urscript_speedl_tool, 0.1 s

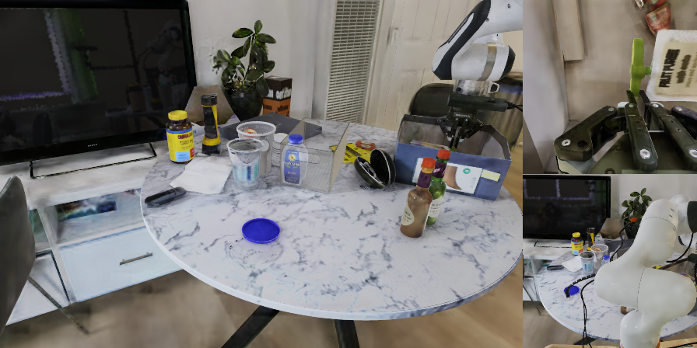R 629 403 992, 0 100 -1, -92 0 40, 10. Camera 460, 0 46 89, 100 -1 0

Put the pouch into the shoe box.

speedl(in_tool([0.001, -0.002, 0.062, 0.00, 0.00, 0.00]), a=5)
rq_move(255)
